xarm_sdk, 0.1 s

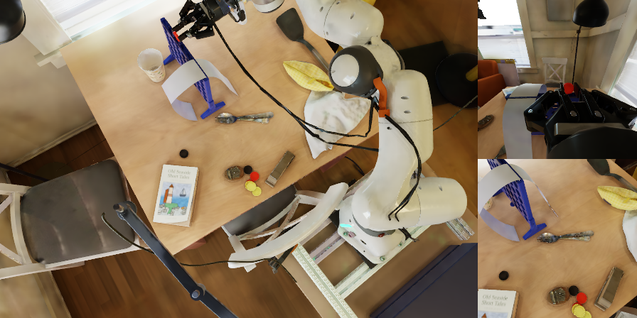R 767 141 274, 4 99 -15, 100 -4 -1, 31. Camera 161 366 1236, 19 -13 -97, -60 -80 -1
arm.set_servo_cartesian([767.1, 141.3, 273.5, -176.9, -81.5, 84.4])
arm.set_gripper_position(295)

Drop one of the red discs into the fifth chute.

arm.set_servo_cartesian([768.2, 142.7, 263.4, -177.0, -81.9, 84.5])
arm.set_gripper_position(0)
